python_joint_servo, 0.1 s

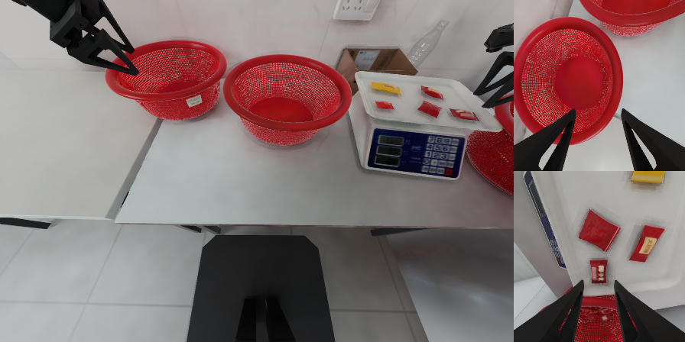R joints -118 66 123 -66 -95 76 79, 524 -485 158, 2 3 -100, 95 -30 1, 45. L joints 100 -63 -88 90 87 -42 -68, 578 298 200, 34 -31 -89, -91 -36 -22, 66. Torso joints 160. Base. Camera 221 25 348, 49 0 -87, 1 -100 1
right.servo_j([-2.060, 1.144, 2.144, -1.149, -1.652, 1.320, 1.385])
right.gripper.move(0.045)
left.servo_j([1.738, -1.102, -1.537, 1.578, 1.513, -0.728, -1.189])
left.gripper.move(0.066)
torso.move(0.160)
base.move(0.000, 0.000, 0.000)

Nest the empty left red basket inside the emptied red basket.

right.servo_j([-2.126, 1.181, 2.174, -1.157, -1.733, 1.259, 1.412])
left.servo_j([1.730, -1.097, -1.537, 1.584, 1.483, -0.754, -1.172])
left.gripper.move(0.065)
base.move(0.000, 0.000, 0.001)
